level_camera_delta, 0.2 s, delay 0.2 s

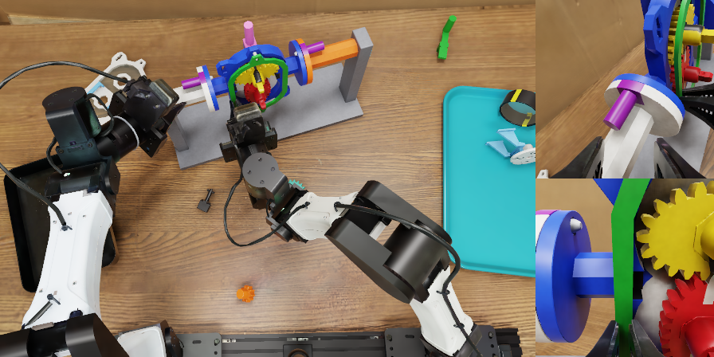R -78 742 400, -31 0 95, 95 0 31, 9. L -177 663 371, 55 38 75, 69 29 -66, 31. Camera 908, -2 94 33, 100 2 0

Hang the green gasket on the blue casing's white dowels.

R496500510500501501491 L502500500500501500501
